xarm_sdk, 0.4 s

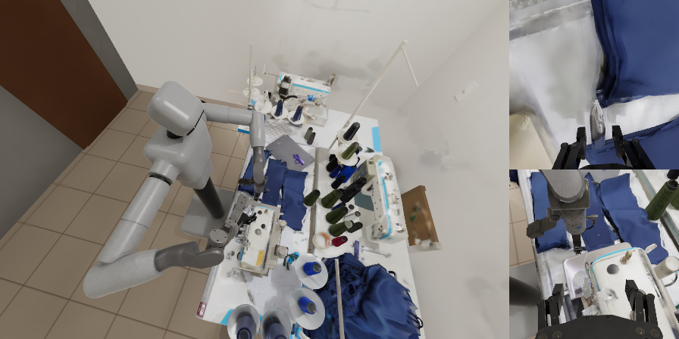R 347 -193 355, 20 71 -68, 96 -27 0, 72. L 359 13 26, -3 0 -100, 22 97 0, 31. Camera 434 -430 1129, -11 50 -86, 98 22 0
right.set_servo_cartesian([346.9, -192.7, 355.5, 179.9, -47.5, 74.4])
right.set_gripper_position(842)
left.set_servo_cartesian([359.0, 13.0, 26.4, -179.9, -1.6, 167.1])
left.set_gripper_position(361)

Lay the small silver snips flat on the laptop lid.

right.set_servo_cartesian([347.1, -192.6, 355.4, 179.9, -47.5, 74.4])
right.set_gripper_position(845)
left.set_servo_cartesian([358.0, 13.4, 18.1, -179.9, -1.7, 167.2])
left.set_gripper_position(350)
